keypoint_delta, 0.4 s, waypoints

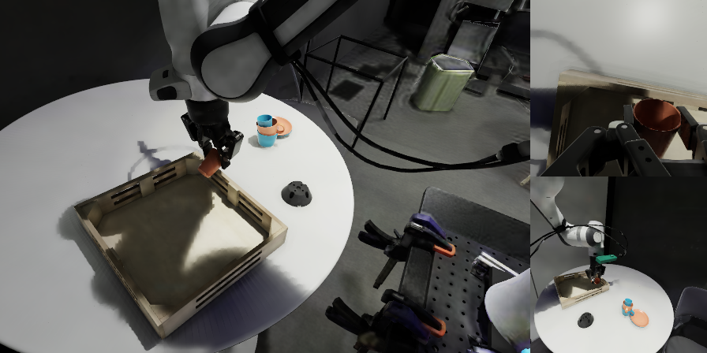R -57 440 520, 12 99 7, 82 -6 -58, 40. Camera 542, 7 68 73, 100 -10 0

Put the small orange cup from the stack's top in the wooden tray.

R489529457506499443446505497
